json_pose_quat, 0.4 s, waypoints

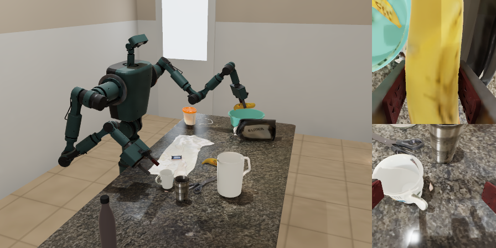R 323 -416 118, 78 0 -62, -1 -100 -2, 86. L 586 423 209, 30 17 -94, 56 -82 3, 33. Camera 948 -1679 847, -32 88 -34, 94 34 0
{"right": {"position": [0.323, -0.416, 0.118], "rotation": [0.004, -0.901, 0.009, -0.434], "gripper": 0.086}, "left": {"position": [0.586, 0.423, 0.209], "rotation": [0.036, -0.939, -0.294, -0.173], "gripper": 0.033}}

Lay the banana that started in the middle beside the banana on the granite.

{"left": {"position": [0.576, 0.267, 0.204], "rotation": [0.004, -0.979, -0.102, -0.177], "gripper": 0.029}}
